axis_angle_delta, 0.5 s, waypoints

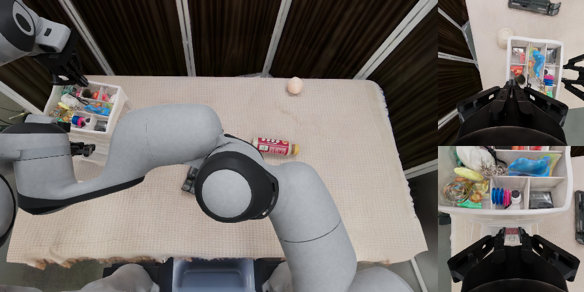R 415 389 155, 42 -10 -90, -20 -98 1, 30. L 588 379 255, 1 -13 -99, -98 19 -3, 1. Camera 141 -28 843, 37 -1 -93, -2 -100 0

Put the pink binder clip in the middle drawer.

right position: 0.8 0.0 -5.2; rotation: 0.39 -0.73 -0.56 1.6; gripper: 0.0
left position: -0.9 -0.1 -2.9; rotation: -0.20 0.88 -0.44 1.9; gripper: 0.0
